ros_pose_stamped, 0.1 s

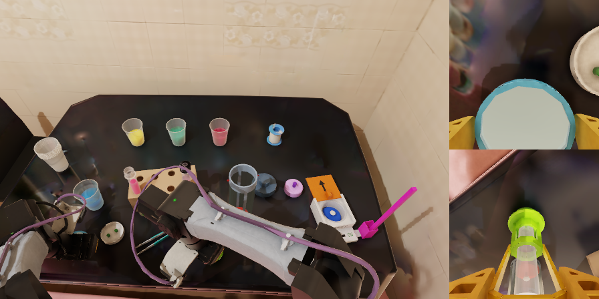R 192 36 126, 16 -10 -98, 52 85 -1, 44. L 207 385 43, 39 7 -92, 1 -100 -7, 71. Camera -61 -31 788, 64 4 -77, 7 -100 0
right_pose: {position: {x: 0.1919, y: 0.0356, z: 0.1258}, orientation: {x: 0.269, y: 0.958, z: -0.028, w: 0.090}}
right_gripper: {position: 0.0439}
left_pose: {position: {x: 0.2075, y: 0.3848, z: 0.0425}, orientation: {x: -0.979, y: 0.002, z: -0.201, w: 0.036}}
left_gripper: {position: 0.0707}

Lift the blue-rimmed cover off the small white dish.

right_pose: {position: {x: 0.1893, y: 0.0348, z: 0.1125}, orientation: {x: 0.268, y: 0.956, z: -0.049, w: 0.112}}
right_gripper: {position: 0.0000}
left_pose: {position: {x: 0.2069, y: 0.3866, z: 0.0412}, orientation: {x: -0.975, y: 0.014, z: -0.218, w: 0.037}}
left_gripper: {position: 0.0649}
